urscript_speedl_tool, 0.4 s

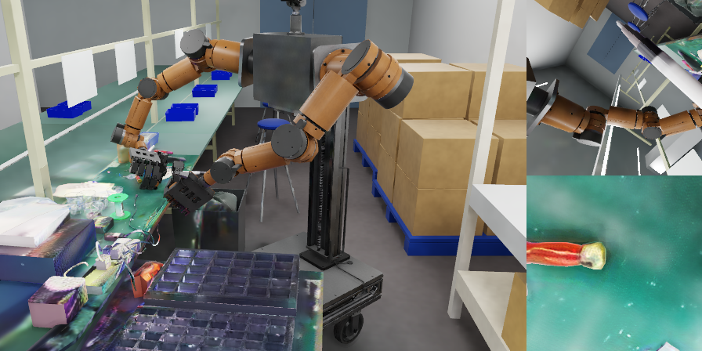R -491 755 1907, -3 99 -12, 27 12 96, 23, tips -96 -80 143, -86 -101 145, -61 -115 142, -38 -91 42, -19 -109 34. L -333 614 1693, -18 -34 92, -21 93 31, 10, tips -97 82 140, -85 100 142, -54 104 132, -37 91 42, -18 109 35. Base. Camera 766, 0 34 94, 100 0 0

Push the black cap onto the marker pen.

speedl(in_tool([0.001, 0.000, 0.004, 0.00, 0.00, 0.00]), a=5) # right
rq_move(232) # right
set_thumb([0.001, -0.002, -0.002]) # right
set_index([0.000, 0.003, -0.006]) # right
set_middle([0.014, 0.024, -0.014]) # right
set_ring([0.000, 0.000, 0.000]) # right
set_little([0.000, 0.000, 0.000]) # right
speedl(in_tool([0.000, 0.000, 0.000, 0.00, 0.00, 0.00]), a=5) # left
rq_move(240) # left
set_thumb([0.000, 0.000, 0.000]) # left
set_index([0.000, 0.000, 0.000]) # left
set_middle([0.000, 0.000, 0.000]) # left
set_ring([0.000, 0.000, 0.000]) # left
set_little([0.000, 0.000, 0.000]) # left
set_base([0.000, 0.000, 0.000])
